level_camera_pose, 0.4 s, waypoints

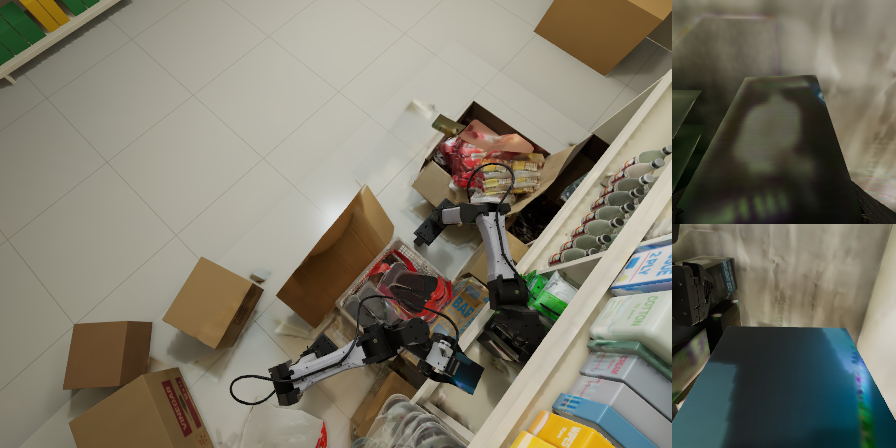R 308 910 -96, 84 13 -52, -52 -2 -85, 65. L 571 914 -94, 75 14 -65, -65 3 -76, 52. Camera 1640, 0 95 30, 100 0 0
R577728226584513448448498415065 L643728227575514435435503424052

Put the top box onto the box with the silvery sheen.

R577727226584513448447498415060 L631725239573513433432502426049
